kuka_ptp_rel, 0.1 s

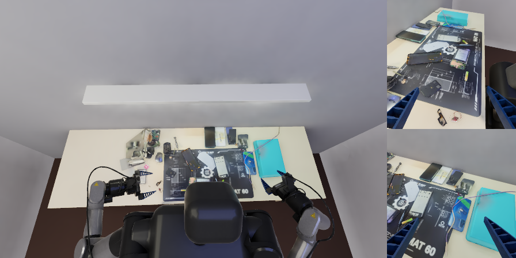R joints 35 -28 -55 -125 83 -73 38, 241 -409 269, 75 32 -58, 39 -92 0, 101. L joints 16 47 11 -94 -61 -82 5, 228 247 180, 21 -90 -39, -96 -27 9, 101. Camera 61 28 1272, 42 -2 -91, -1 -100 2

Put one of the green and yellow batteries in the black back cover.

L: PTP_REL {A1 -0.17, A2 0.77, A3 -1.13, A4 0.57, A5 0.95, A6 0.26, A7 0.94}
